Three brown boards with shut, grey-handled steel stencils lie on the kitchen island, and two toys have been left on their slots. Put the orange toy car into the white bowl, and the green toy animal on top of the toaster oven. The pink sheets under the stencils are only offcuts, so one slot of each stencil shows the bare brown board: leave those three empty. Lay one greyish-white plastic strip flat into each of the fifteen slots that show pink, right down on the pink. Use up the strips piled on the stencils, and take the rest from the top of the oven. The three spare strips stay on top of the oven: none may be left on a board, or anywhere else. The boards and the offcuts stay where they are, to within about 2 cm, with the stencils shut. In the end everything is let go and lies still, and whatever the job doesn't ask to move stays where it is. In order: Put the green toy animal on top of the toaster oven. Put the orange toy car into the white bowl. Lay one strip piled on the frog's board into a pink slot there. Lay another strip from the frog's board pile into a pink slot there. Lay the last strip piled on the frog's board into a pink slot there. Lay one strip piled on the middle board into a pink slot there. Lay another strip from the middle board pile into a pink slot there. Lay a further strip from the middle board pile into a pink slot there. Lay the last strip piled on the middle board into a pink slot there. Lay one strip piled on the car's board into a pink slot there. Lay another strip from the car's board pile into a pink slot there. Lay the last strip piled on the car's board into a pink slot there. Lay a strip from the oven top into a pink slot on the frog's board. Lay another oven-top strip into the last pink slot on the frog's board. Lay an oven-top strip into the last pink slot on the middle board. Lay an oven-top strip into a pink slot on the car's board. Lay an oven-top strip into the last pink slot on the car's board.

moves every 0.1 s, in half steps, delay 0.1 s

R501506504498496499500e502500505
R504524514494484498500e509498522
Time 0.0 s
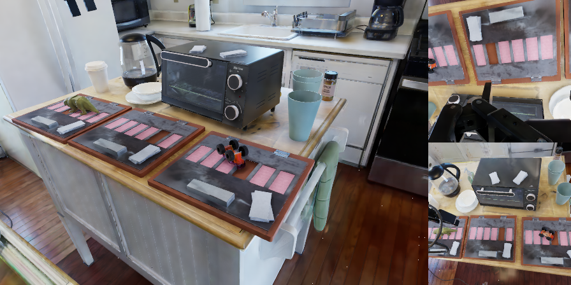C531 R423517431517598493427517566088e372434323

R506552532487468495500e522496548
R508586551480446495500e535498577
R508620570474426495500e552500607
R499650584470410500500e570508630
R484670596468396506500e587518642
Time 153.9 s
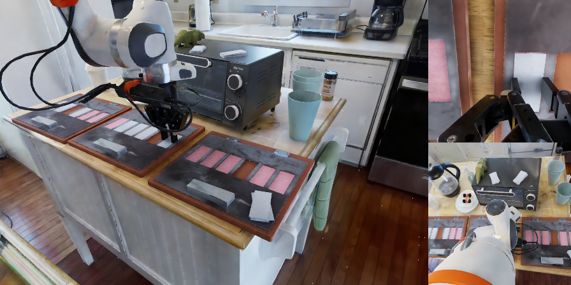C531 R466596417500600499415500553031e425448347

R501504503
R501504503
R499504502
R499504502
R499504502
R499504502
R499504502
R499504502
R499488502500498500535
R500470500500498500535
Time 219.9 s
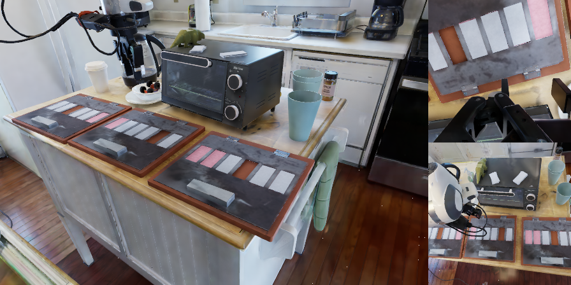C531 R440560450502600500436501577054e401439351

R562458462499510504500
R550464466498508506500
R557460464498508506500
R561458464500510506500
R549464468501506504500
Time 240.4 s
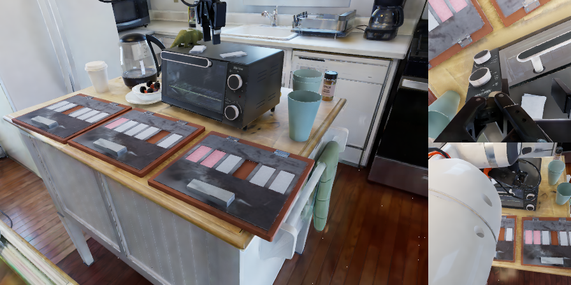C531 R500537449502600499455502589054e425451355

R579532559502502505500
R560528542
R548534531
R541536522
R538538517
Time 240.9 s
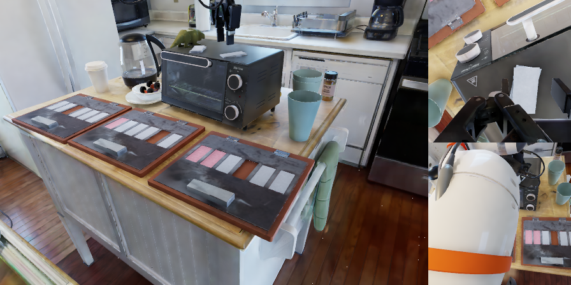C531 R508540457501600500456501590054e433462363

R535538514
R532536511
R529532508
R526532505
R523534501
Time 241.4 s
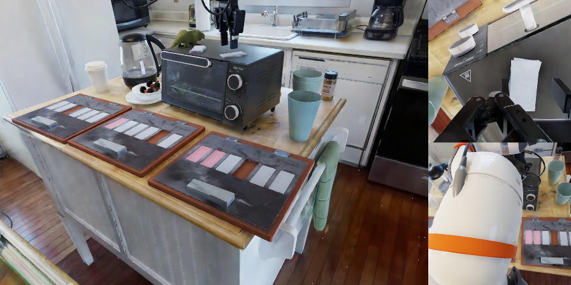C531 R511543459501600500456500590054e435466365

R521534501
R519530500
R519526500
R521522501
R521520501
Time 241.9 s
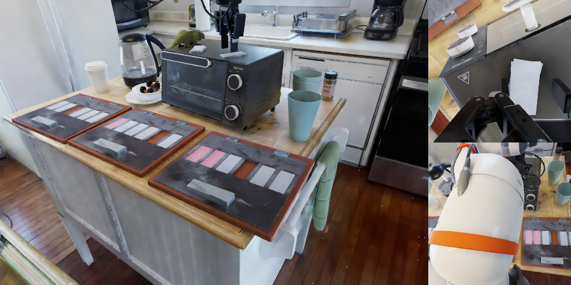C531 R511545459500600500456500590054e436468366

R521520501
R521520501
R519520500
R515514501
R508506503
R503500503
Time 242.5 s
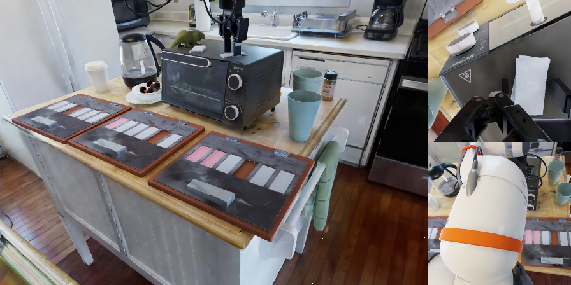C531 R513548459500600500457500590054e437470367

R499496502
R498494499
R499496497
R498498495
R498500495
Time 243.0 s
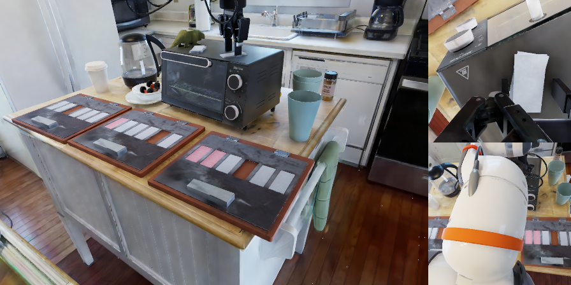C531 R514548460500600500456500590054e438471367

R498500495
R498500495
R498500495
R497500497
R497500497499500502495
R499502497499500502495
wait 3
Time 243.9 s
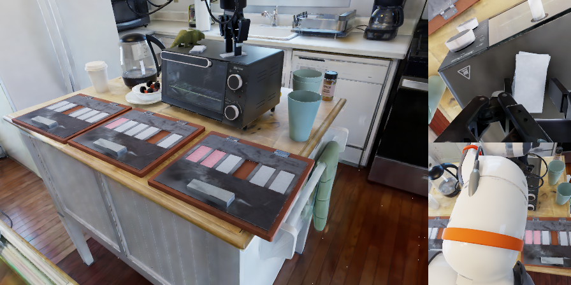C531 R514548459500600500456500590048e438471367

hold
hold
hold
hold
hold
hold
R497502501
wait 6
R497500503500500500481
R497500503500500500481
R497500503500500500484
R497500503500500500493
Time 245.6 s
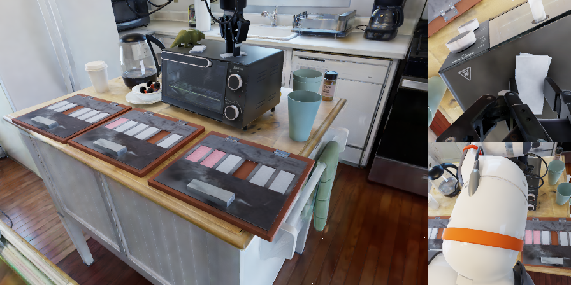C531 R514548459500600500456500590035e438471367

hold
hold
hold
hold
hold
R499486497500502500467
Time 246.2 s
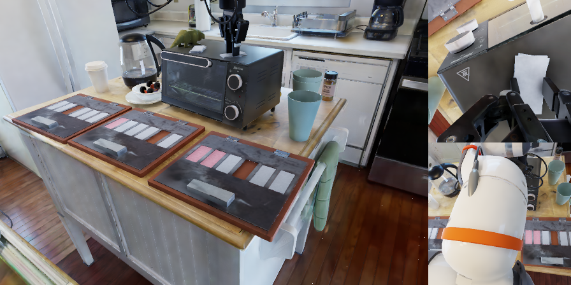C531 R513548460500600500456500590033e438471367

R499472497
R479458480
R460444463
R440448441500496500490
R425458422498492499490
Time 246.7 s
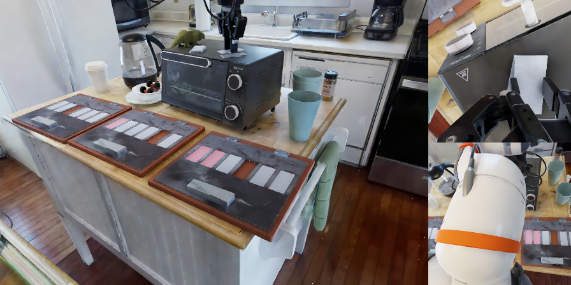C531 R511544459499600501456499590033e436468365

R418474411499488497490
R418486406498484495490
R415496403498484495490
R414500405498484493490
R410504412500484494490
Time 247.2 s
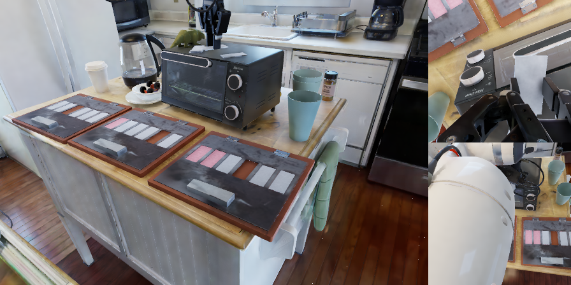C531 R498541449497600500449499586033e427453355

R408508418500482494490
R406514430500482494490
R406520442501482492490
R409528458501482492490
R410536471501482492490
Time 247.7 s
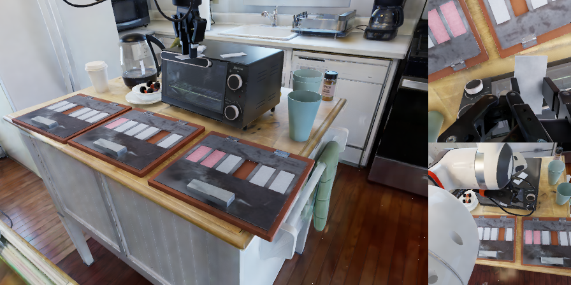C531 R483543440496600499442498581033e415443348

R415540484501484492490
R418542493503484492490
R420542500503482492490
R420542504503482492490
R422540507503482492490
